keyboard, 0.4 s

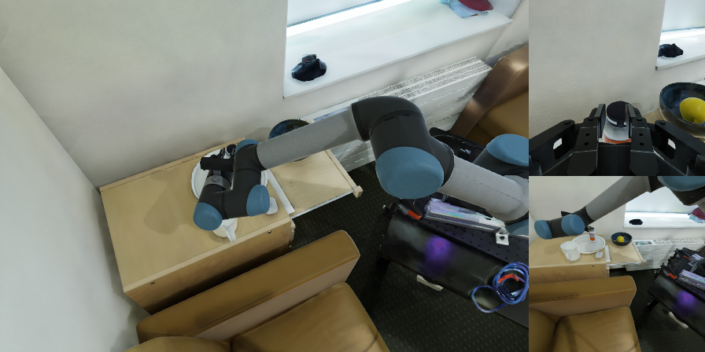R -118 875 656, 10 30 95, 99 -1 -11, 24. Camera 1042, 0 84 55, 100 0 0

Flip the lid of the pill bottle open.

> d4 r2 w11 k23 e1 j2 z37
